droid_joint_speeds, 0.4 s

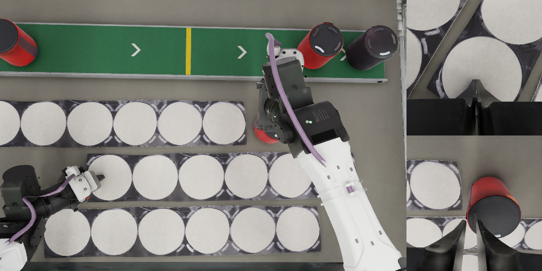R joints 18 115 104 -58 7 17, 423 -176 129, 36 1 -93, -1 -100 -1, 15. L joints 1 85 26 7 46 45, 283 207 21, 43 -72 -55, -86 -51 0, 0. Camera 303 -12 878, 10 -3 -99, 1 -100 3

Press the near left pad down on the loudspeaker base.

[0.01, 0.04, 0.03, -0.03, 0.01, 0.01, 0.95, 0.00, 0.00, 0.00, 0.00, 0.00, 0.00, 1.00]
